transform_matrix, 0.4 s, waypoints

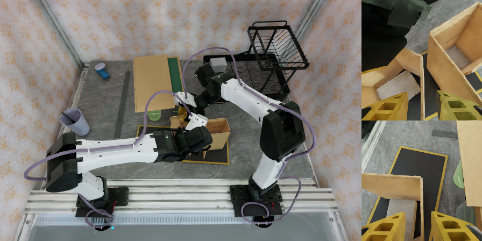R 279 -17 170, -16 71 -69, 98 19 -4, 27. L 192 -62 173, 62 -34 -70, -50 -87 -2, 30. Camera -131 -2 854, 49 -1 -87, -2 -100 0
right matrix: -0.105 0.981 -0.163 0.279 0.682 0.190 0.706 -0.017 0.724 -0.037 -0.689 0.170; gripper: 0.027
left matrix: 0.605 -0.496 0.623 0.192 -0.362 -0.868 -0.340 -0.062 0.709 -0.020 -0.705 0.173; gripper: 0.030

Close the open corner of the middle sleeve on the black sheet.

right matrix: -0.118 0.983 -0.138 0.282 0.684 0.181 0.707 -0.016 0.720 -0.011 -0.694 0.172
left matrix: 0.604 -0.502 0.618 0.192 -0.362 -0.864 -0.348 -0.064 0.710 -0.014 -0.704 0.173; gripper: 0.031
